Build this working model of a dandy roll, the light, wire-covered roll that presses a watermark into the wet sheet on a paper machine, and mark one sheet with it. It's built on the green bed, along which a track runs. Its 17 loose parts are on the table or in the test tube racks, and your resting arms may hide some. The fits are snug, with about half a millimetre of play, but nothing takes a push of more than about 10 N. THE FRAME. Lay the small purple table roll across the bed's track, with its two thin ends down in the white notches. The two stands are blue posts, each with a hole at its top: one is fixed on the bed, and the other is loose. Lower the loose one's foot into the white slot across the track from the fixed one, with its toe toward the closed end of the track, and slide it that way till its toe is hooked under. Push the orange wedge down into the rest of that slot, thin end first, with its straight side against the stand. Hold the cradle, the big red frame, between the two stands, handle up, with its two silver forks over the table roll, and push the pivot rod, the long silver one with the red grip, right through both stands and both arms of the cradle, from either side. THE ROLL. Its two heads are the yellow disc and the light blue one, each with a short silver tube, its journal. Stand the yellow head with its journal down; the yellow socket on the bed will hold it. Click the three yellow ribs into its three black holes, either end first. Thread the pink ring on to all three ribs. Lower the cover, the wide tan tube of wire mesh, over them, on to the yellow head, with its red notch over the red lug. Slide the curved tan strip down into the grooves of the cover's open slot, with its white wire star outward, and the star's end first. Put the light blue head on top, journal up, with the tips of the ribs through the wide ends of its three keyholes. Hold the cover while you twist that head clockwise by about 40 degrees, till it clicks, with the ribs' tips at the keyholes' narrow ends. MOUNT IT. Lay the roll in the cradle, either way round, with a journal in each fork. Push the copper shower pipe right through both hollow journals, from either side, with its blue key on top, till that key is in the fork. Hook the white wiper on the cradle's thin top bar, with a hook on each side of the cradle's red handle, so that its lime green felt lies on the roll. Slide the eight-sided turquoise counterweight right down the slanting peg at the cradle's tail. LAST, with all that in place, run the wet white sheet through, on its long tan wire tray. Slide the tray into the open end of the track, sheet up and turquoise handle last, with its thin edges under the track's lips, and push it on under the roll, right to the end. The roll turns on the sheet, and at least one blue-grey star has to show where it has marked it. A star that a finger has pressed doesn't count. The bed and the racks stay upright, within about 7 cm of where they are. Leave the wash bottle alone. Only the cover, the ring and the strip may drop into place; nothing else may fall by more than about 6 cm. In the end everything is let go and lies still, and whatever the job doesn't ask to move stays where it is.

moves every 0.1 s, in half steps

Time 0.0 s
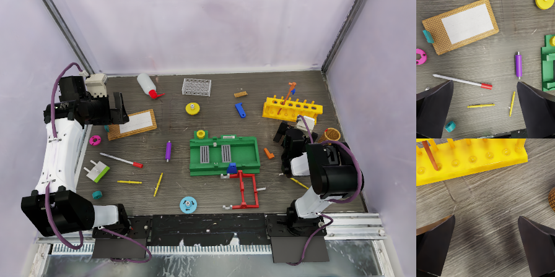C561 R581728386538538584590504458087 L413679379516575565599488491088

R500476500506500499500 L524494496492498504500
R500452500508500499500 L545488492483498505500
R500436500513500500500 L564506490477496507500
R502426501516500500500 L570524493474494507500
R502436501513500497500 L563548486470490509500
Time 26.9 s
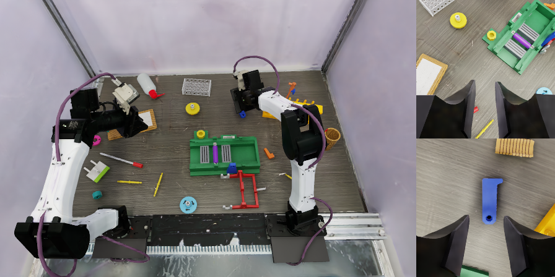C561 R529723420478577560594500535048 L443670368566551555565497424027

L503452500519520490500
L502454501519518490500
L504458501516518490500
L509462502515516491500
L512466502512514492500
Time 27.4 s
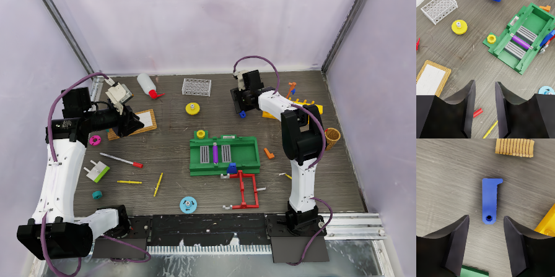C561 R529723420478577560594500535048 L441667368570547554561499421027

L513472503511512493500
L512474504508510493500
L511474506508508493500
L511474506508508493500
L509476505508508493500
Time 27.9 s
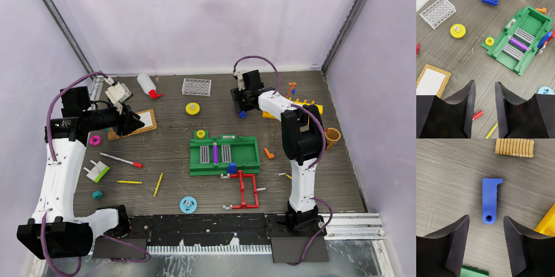C561 R529723420478577560594500535048 L442665368572545553559500419027

L506484505505506497500
L503490505
L502496504
hold
hold
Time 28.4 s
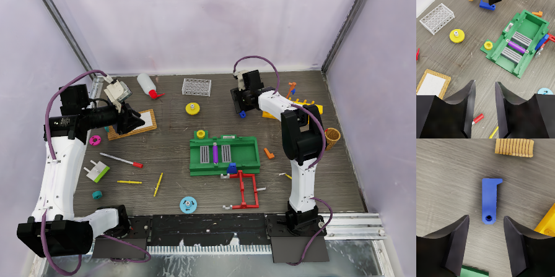C561 R529723420478577560594500535048 L442663368574543552557500418027

hold
R500510510
R496522520
R496532530
R495534537
R496518530
R496510530
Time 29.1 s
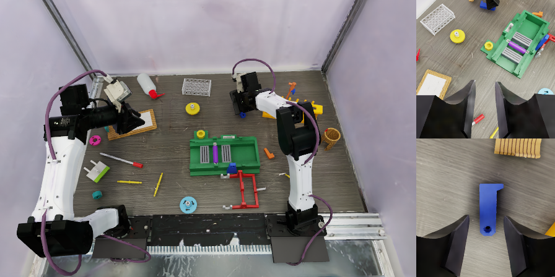C561 R529730423479579558594500534048 L442663368574542552557500418027

R493504528506502502500
R492506529506500502500
R494506523
R495508519
R495506519
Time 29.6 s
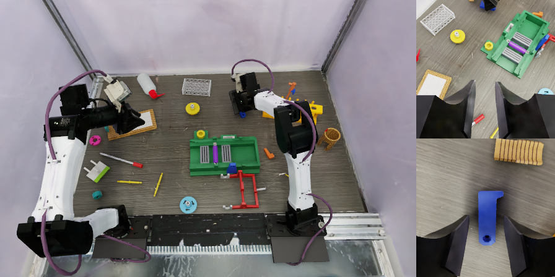C561 R528733425479578558594500534048 L442663368574542552557500418027

R492506522
R492508522
R494508521
R495502516
R496496515
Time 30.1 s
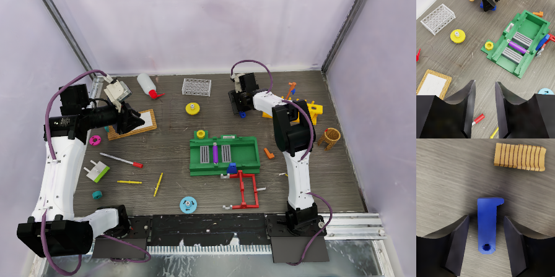C561 R528735427479578559594500534048 L442663368574542552557500418027

R496496512
R496496512
R497496510
R497496510
R497496507
R498496506
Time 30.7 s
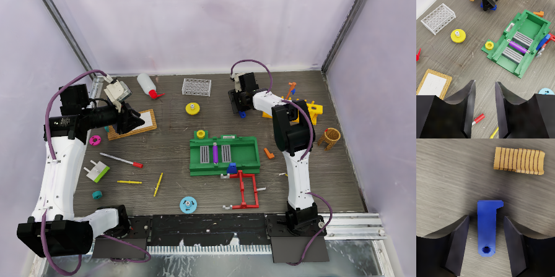C561 R527735428478577560594500534048 L442663368574543552558501418027

R499498504
hold
hold
hold
R501500498500500500462
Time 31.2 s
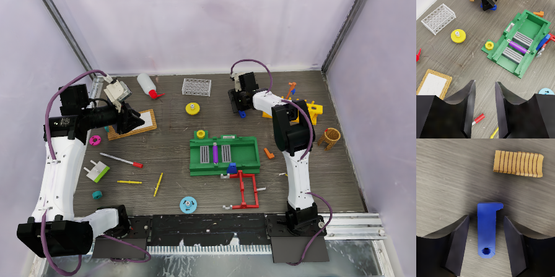C561 R527734429478577560594500534043 L442663368574543552558501418027

R501500498500500500462
R501502498500500500472
R500500497500500500487
R500502497500500500487
R500502497500500500487
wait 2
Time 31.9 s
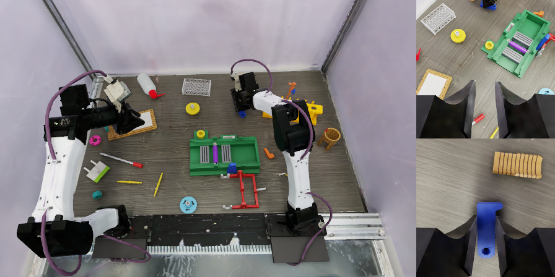C561 R527734429478576561594500534024 L442663368574543552558501418027

R501502496
R501504496
R501504496
R501504496
R501504496
R501502496
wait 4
R500486497502500501490 L528506494507490501533
R500472497 L556514488513482503534
R501458496506500502490 L575516484517476504525
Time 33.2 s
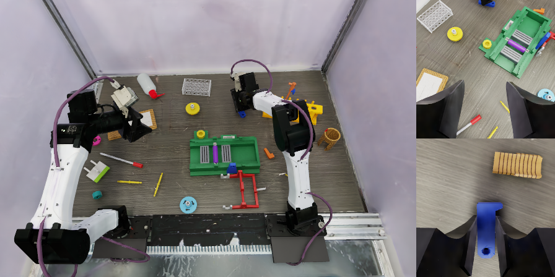C561 R527734429478576561594500534024 L448668365573544553558503418059

R496438486499502504490 L579500495524468502500
R489416476494502508490 L570496515526456500500
R483398473491502511490 L562502525524452499500
R476390465485502516490 L563504528524448499500
R470388460482502519490 L559498529527444499500
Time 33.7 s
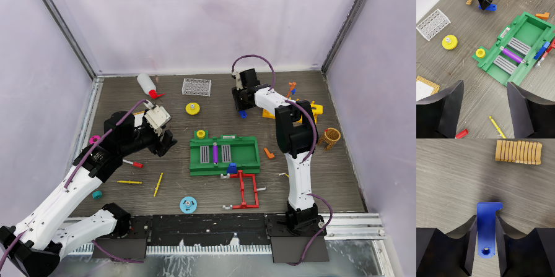C561 R527728424478580555594504533024 L466673359565541564564516425060

R466398449476502520490 L558492527528444497500
R466410437471502520490 L560494528528444497500
R464418427468502520490 L559500529527442496500
R464420424469502519490 L558500527528444494500
R463416419469502519490 L562498522529446493500
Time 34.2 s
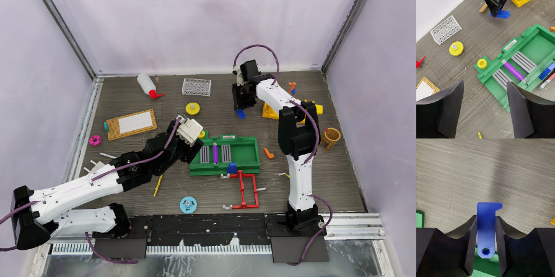C561 R524719416472587541594517528024 L482677358549534580576530442060

R462410417469504519490 L563496518529448493500
R463410419469504519490 L564492513528450491500
R466410415469506519490 L568488511529452490500
R468410410468506518490 L574474511531452487500
R472414408468506518490 L575470509531454484500
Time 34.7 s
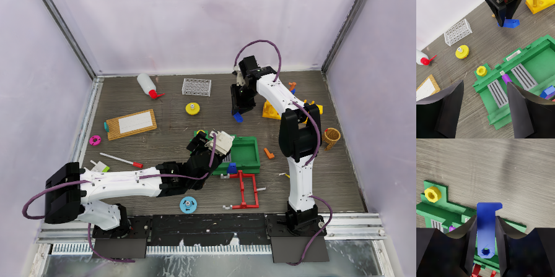C561 R521711404467591526594528520024 L497684358530524592583542463060

R472408405466506516490 L576476508530456486500
R473406400465506518490 L575482506530456488500
R474410405466506516490 L565482506528460491500
R476414406467506515490 L552484506523464493500
R480418414471506513490 L536480506518470494500
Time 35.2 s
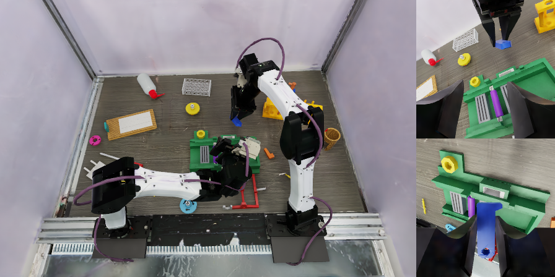C561 R518702391463592511593536509024 L512686359513510599588545484060

R482424421476506511490 L526478506515476494500
R483428429478506511490 L523480503512480494500
R484432438482504509490 L520488501510484498500
R484438446485504509490 L520492498507486498500
R486444457491502508490 L517494501507488498500
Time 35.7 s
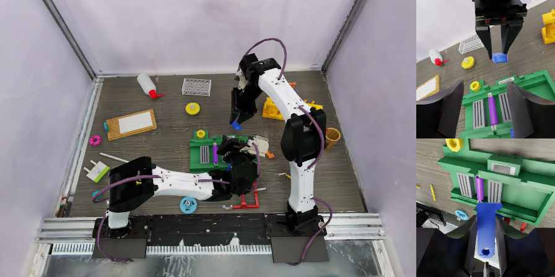C561 R517698384461592502592539502024 L515685361504503600590544495060

R486450466494500508490 L516494503505490497500
R486452473498500509490 L516496505504492498500
R486454476498498509490 L517496508504492498500
R488454477499498507490 L517496511504492498500
R488456477499498507490 L511498509503492500500
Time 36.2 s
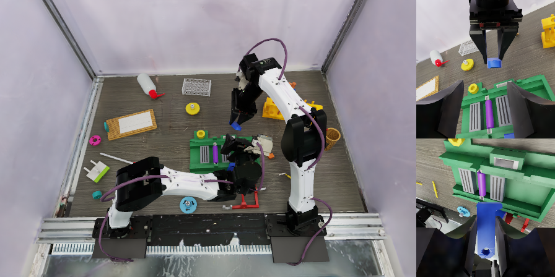C561 R517696382460592500592540501024 L518685362503501600590544497060

R490460481501500506490 L508498506503492500500
R491472485 L503496503502494501500
R496488492 L503496503501494498500
L503498503
R502510501 L503498503
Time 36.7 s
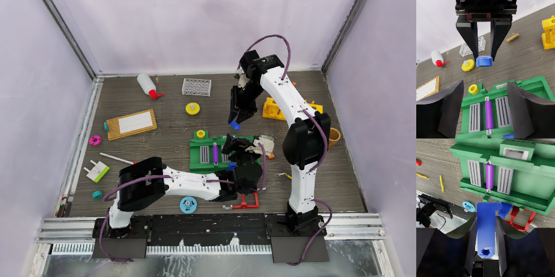C561 R515690380457591501591543501024 L519684362501500600590544499060

R502510504
R502510504
R502510504
R502510504
R502510504
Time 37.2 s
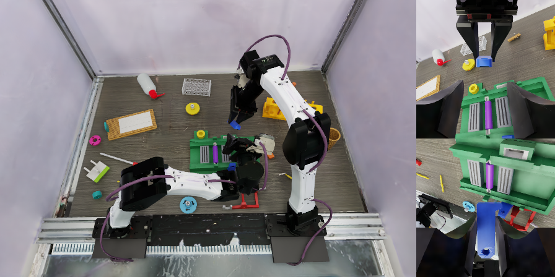C561 R515690380458591501591542501024 L519684362500500600590544500060

R502508504
R502508504
R502508504
R502508504
R502508504
R500506503
R500504503
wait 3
L498502509
L495502519498498499500
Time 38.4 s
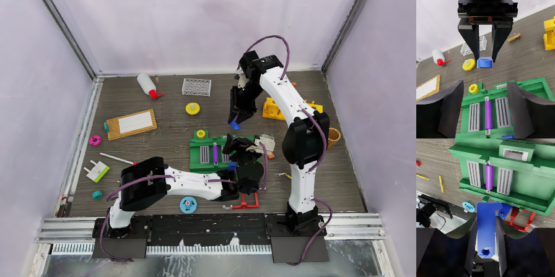C561 R515691380458591500591542501024 L519684363499500600590544501060

L493504528
L493506531496498499500
L498508532
L503506528
L505506525
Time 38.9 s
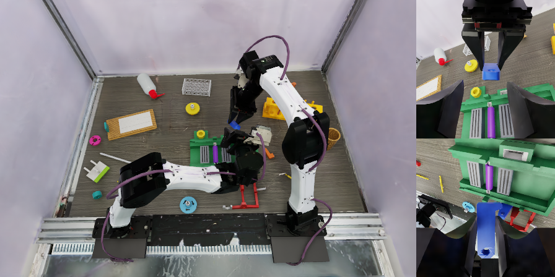C561 R515691380458591500591542501024 L517684369496501600590543503060

L506506518
L509508515
L507508513
L507508516
L506506518
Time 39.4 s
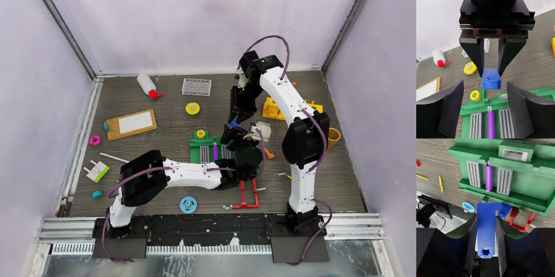C561 R515691380458591500591542501024 L517684372496502600590543503060

L506506518
L507506511
L506506505
L507506501
L506506499
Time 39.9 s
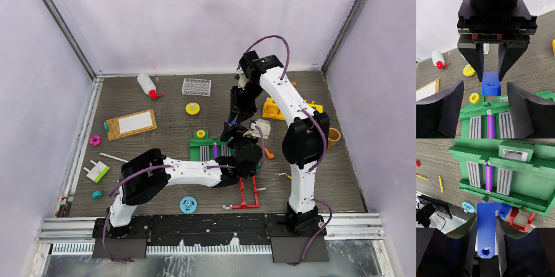C561 R515691380458591500591542501024 L517684374497502600590543502060

L506506499
L503504500
hold
hold
hold
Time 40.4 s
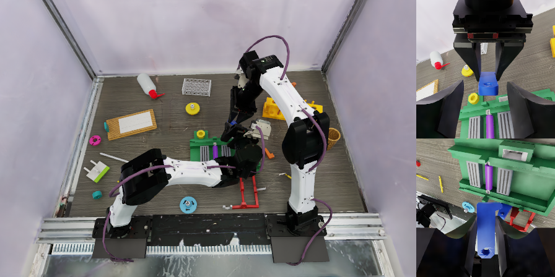C561 R515691380458591500591542501024 L517685374498502600590543501060

L498500499501500498460
L498500499502500501460
L498500499502500501461
L496498499502498501486
L496498499500498500487
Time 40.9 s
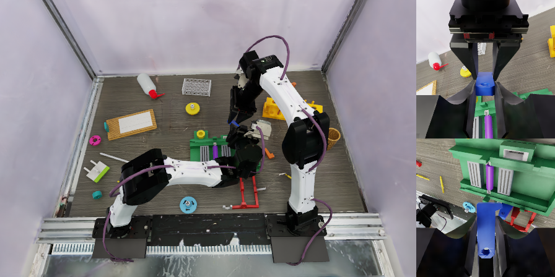C561 R515691380457591501591543500024 L518685374499502600590543500024

L496498499500498500487
L496498499
L496498499
L496498499
L496498499
L496498499
L496498499
L496498499
L496498499
L496498499
L496500499
L496500499
L496500499
L496500499
L496500499
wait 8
R501500498500498500518
R501500498500498500518
R501500498500500500516
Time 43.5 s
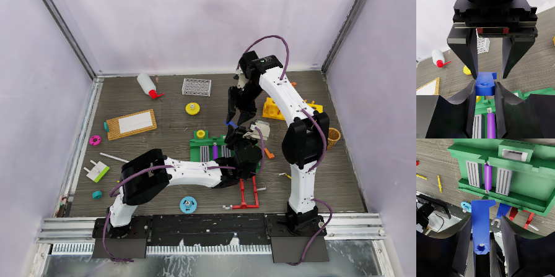C561 R515691380458591500591542502040 L516686374496502600590544502024

L510492503
L513490503501506498490
L513490503503506497490
L513490503503506497490
L512490502501506496490
R497498500 L512492502501504496490
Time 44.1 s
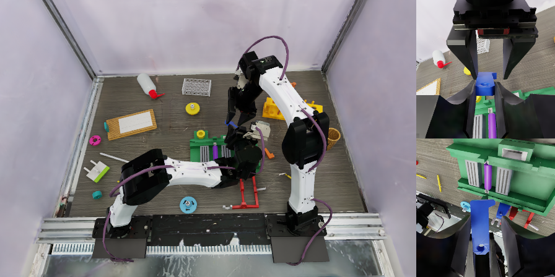C561 R515692380458591500591542502041 L516686374497502600589545502024

R497496503 L509492502501504496490
R497494503 L509492502
R497494503 L507492501
R497496503 L506492502
R497496503 L504496501
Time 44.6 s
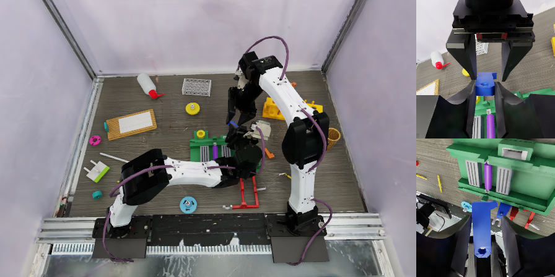C561 R515692380458591500591542501041 L517685374498502600590544501024

R497496503
R497496503
R497496503
R499496502
R499496502
R499496502
R499496502
R499496502
R499496502
R499496502
R499496502
R499496502
R499496502
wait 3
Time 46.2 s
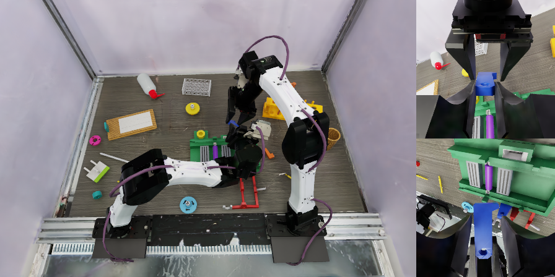C561 R515691380458591501591542501041 L518685374498502600590544501024

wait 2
R511478499504500501500
R521456499510500503500
R527438511515500504500
R529426521517498504500
R531440538529494506500
R535466546536490503500
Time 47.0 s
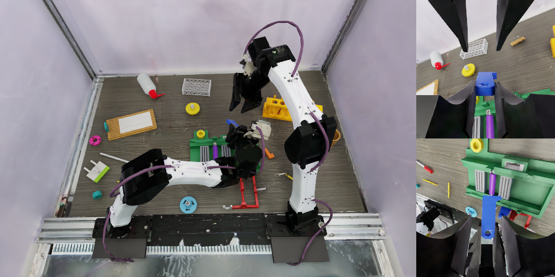C561 R519680386455588514589545506041 L518685374498502600590544501024

R540508533538486500500
R544522528547486499500
R547524515556484501500
R545516518566484502500
R545516521570484503500
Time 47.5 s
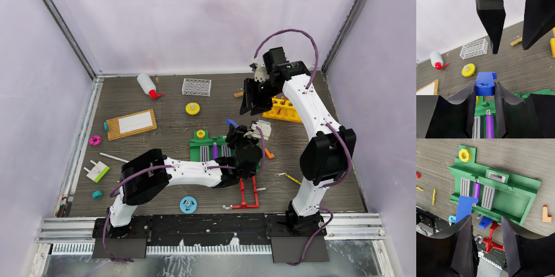C561 R528684385453583531588543521041 L518685374498502600590544501024

R544520522572484504500
R543526517570482503500
R544528512570482503500
R545526505570482503500
R546522501572482504500
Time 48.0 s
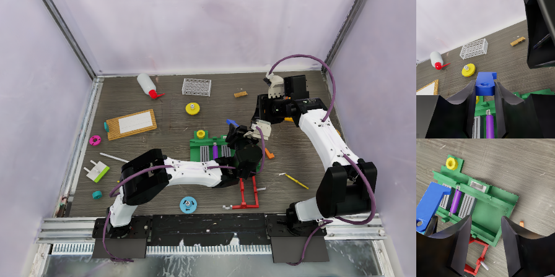C561 R539692381449567554585534539041 L518685374498502600590544501024

R546522494572482504500 L495508509486496491490
R546520488573480502500 L492514517473494486490
R546522478571480501500 L485520524461490479490
R545520470570478500500 L477528525454490478490
R528510481555482498500 L470536512462492487490
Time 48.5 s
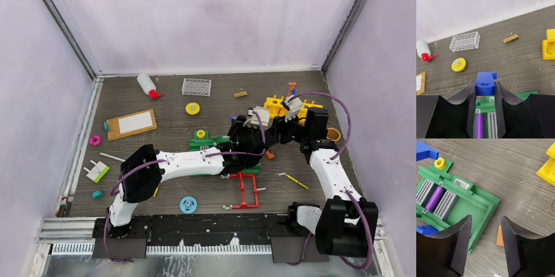C561 R550699374444544571583521552041 L519683379496516599595531498024

R527508473551480498500 L468548505461492491490
R529510464549480496500 L470560499461494494490
R532522451545482498500 L475550503462494493490
R533522437538484497500 L478552508462492493490
R524516429532482498500 L478560511461490494490
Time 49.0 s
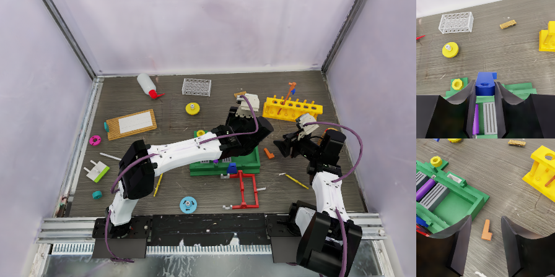C561 R559701367442525578581506558041 L516685382497535594598519497024

R524516419528480497500 L481568508460492496490
R510522434518482499500 L482562501469494500490
R489530453505482504500 L480564502464494497490
R471534469497482507500 L482562506461492491490
R474530479494486508500 L483568515453490485490
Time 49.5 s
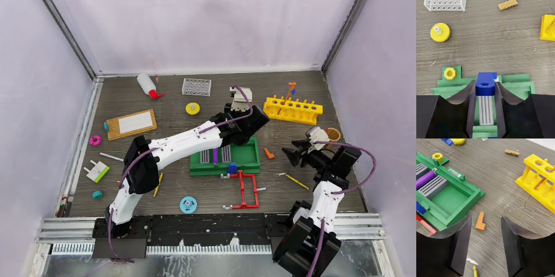C561 R564700360440517578579495562041 L515691384498553585599510497024

R480528484494490508500 L478578518449488484490
R483528486494494508500 L478586511450490488490
R488524490494496508500 L484586500458492492490
R492516494496498505500 L489578491465496495490
R498504499 L493566489473496496490
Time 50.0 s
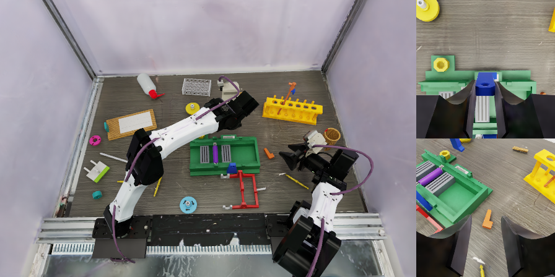C561 R561703357437517576577499564041 L512700389500570571600499502024

L495556491480498499490
L495554491485498503490
L489556494489496507490
L488558496491496508490
L487560497491496508490
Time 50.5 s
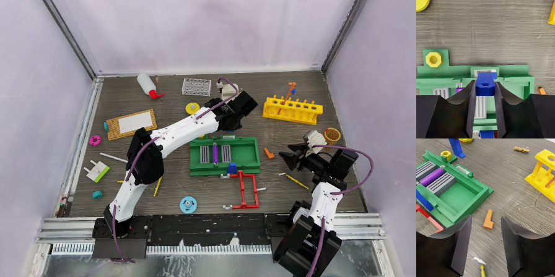C561 R561703357437517575576499564041 L512703387502574567600496501024

L488556498494496508490
L490550500495496506490
L490544500495496506490
L492538501495496506490
L492536501496496505490
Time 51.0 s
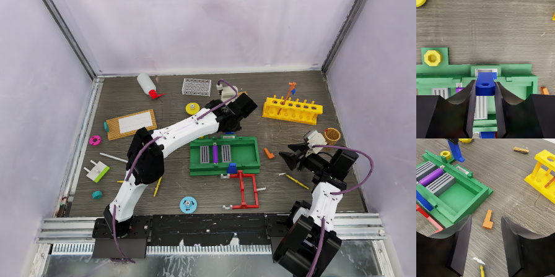C561 R561703357437517576576499564041 L512706387502575566600496502024

L492534501498496506490
L492534501498498506490
L489532501497498507490
L492524501498498506490
L493512502
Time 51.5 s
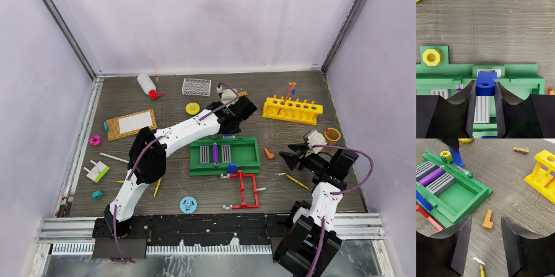C561 R561703357437516576576499564041 L511710387499576565600499502024

hold
L497494500
L499492502
L499492502
L499492502
L499492502
L499492502
L499492502
L500492500
L500492500
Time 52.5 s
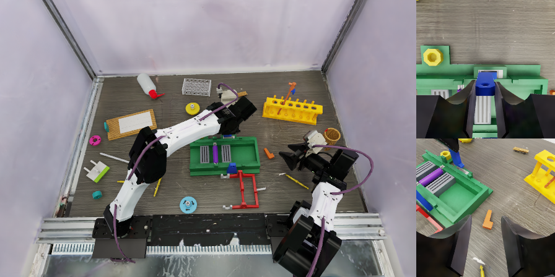C561 R561703357437516576576499564041 L511711387498576565600500503024

L500492500
L500494500
L501494498
L503494500
L501494498
L500494500
L503500503497502497490
L506506502493502497490
L506506502493502497490
L507506501493502497490
L506508499491502498490
L507512495490504500490
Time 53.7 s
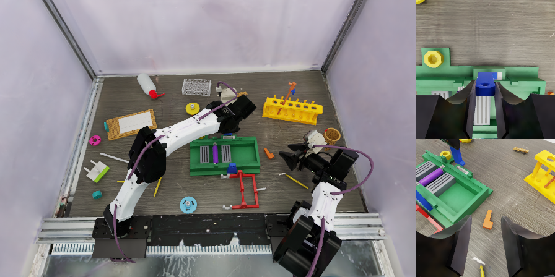C561 R561703357437516576576499564041 L511709388499576565600498503024

L505514494490504500490
L503518493492504501490
L502522494492502501490
L501520496493502502490
L500518497495502503490
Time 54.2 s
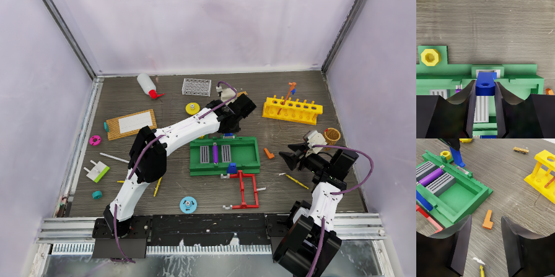C561 R561703357437516576576499564041 L512711387500578563600498502024

L500510500
hold
L502494501
L502494501
L500496500
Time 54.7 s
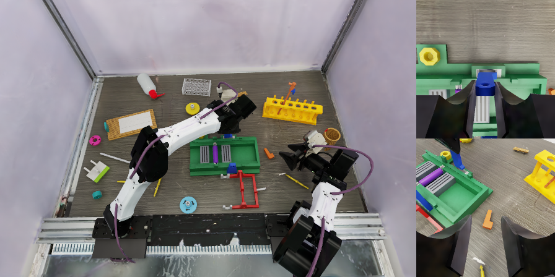C561 R561703357437516576576499564041 L512712387500579561600498502024

L499496502
L499496502
hold
L499496502
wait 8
L502506501
L502514501499498502490
L500522503
L500528503497498503490
L500532503
L502538501495498506490
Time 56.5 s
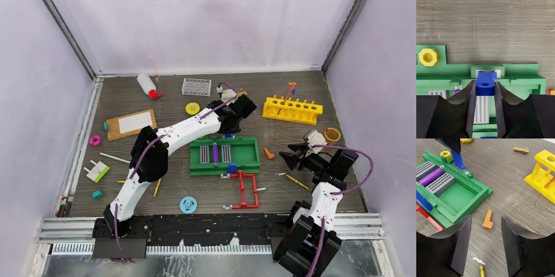C561 R561703357437516576576499564041 L512712388500579562600498502024

L500544503495498506490
L500548503494498508490
L500540503495498506490
L500528503
L500520503
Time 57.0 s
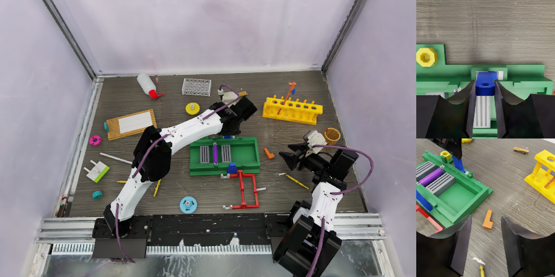C561 R561703357437516576576499564041 L512716387498580560600500502024

L500518503
L500518503
L502516501
L502512501
L500504500
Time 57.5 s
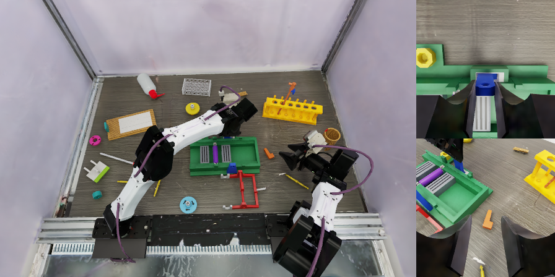C561 R561703357437516576576499564041 L512718388497580560600502502024

hold
L499496502
L499496502
hold
L500502500
L498506499503500497490
L498510499
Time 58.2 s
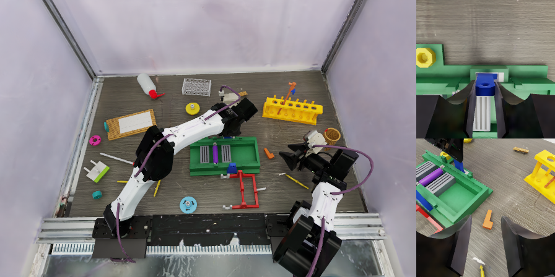C561 R561703357437516576576499564041 L512719388497580559600502502024

L498516499
L498506499
L498504499
hold
hold
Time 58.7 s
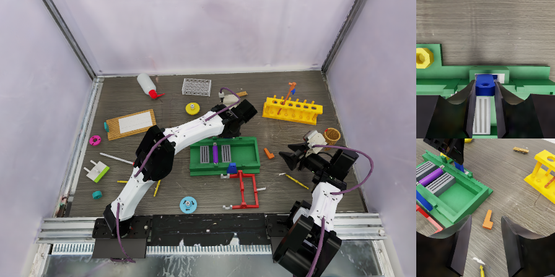C561 R561703357437516576576499564041 L512720388497580560600502502024

hold
hold
hold
hold
L497496500
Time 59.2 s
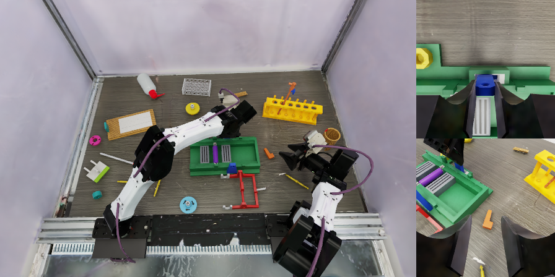C561 R561703357437516576576499564041 L512721388498580560600501502024

L507492498503500497490
L515488497502502494490
L524484496503502493490
L532480495503502490490
L537476496503502487490
L541474497504502485490
L545472495504504485490
L551470495504504483490
L556466494505504481490
L560464492505506481490
L558466493505506481490
